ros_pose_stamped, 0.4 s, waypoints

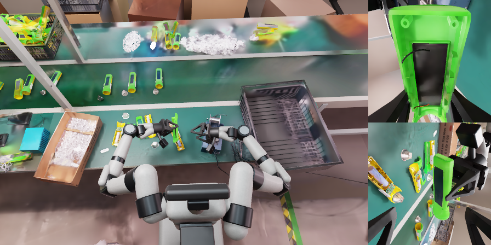R 396 -28 213, 14 91 -40, 3 40 92, 80. L 449 84 192, 25 -86 -44, -4 45 -89, 41. Camera -135 36 1303, 48 0 -87, -2 -100 -1
right_pose: {position: {x: 0.3958, y: -0.0281, z: 0.2135}, orientation: {x: 0.051, y: 0.835, z: 0.545, w: 0.052}}
right_gripper: {position: 0.0800}
left_pose: {position: {x: 0.4490, y: 0.0839, z: 0.1917}, orientation: {x: -0.081, y: 0.846, z: -0.518, w: 0.099}}
left_gripper: {position: 0.0411}

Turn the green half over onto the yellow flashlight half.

right_pose: {position: {x: 0.4030, y: -0.0108, z: 0.2254}, orientation: {x: 0.055, y: 0.778, z: 0.623, w: 0.057}}
right_gripper: {position: 0.0672}
left_pose: {position: {x: 0.4454, y: 0.0723, z: 0.2139}, orientation: {x: -0.078, y: 0.786, z: -0.607, w: 0.088}}
left_gripper: {position: 0.0000}
